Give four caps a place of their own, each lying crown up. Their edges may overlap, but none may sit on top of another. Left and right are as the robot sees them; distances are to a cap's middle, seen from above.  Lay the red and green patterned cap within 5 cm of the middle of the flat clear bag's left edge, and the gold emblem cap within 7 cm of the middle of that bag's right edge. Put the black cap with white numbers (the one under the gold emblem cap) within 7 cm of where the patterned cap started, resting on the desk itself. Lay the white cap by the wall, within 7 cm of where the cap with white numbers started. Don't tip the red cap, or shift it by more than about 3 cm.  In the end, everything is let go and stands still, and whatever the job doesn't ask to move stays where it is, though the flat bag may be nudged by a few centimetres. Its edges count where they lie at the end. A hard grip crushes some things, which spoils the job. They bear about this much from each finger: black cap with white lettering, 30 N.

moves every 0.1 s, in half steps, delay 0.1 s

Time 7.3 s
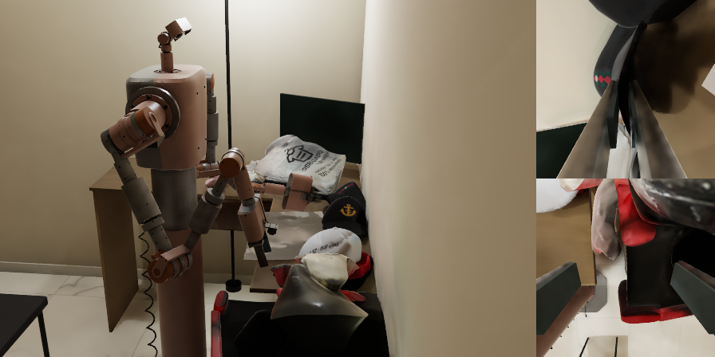C519 R499676593527596495491498400078e439674586 L556695757593524528477597493007e443682805

L500490500503500490495
L498490500503500490495e488502499
L500490500503500490500e488502497
L500490502503500492496
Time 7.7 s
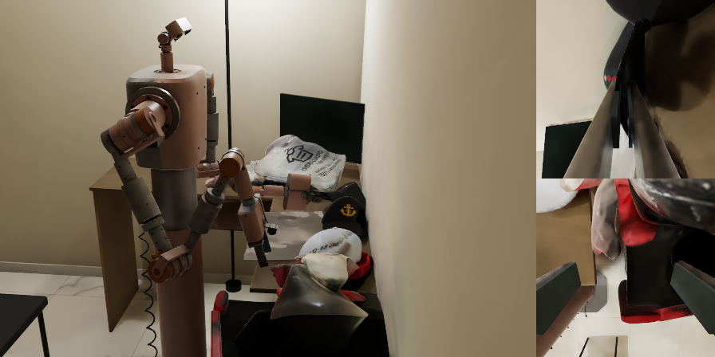C519 R499676593527596495491498400078e439674586 L556692757595515529485599495004e444682806

L500488500503500492497
L500488500503500490497
L498470502503500490497
L496450504503500490497
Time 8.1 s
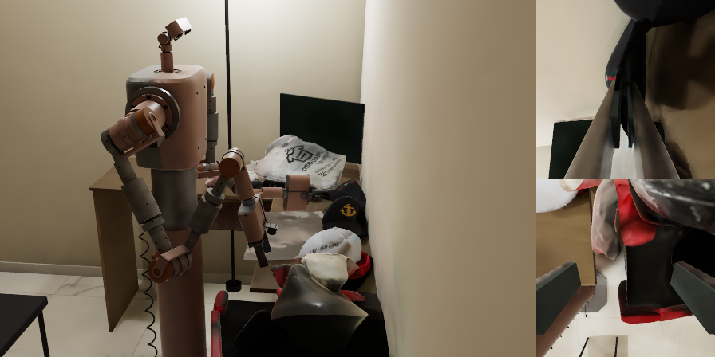C519 R499676593527596495491498400078e439674586 L556690757595509529491600497004e443683806

L486430501503500490497e484502502
L476420500503500492497e476504498
L466432499499506494497
L459446496498512496497
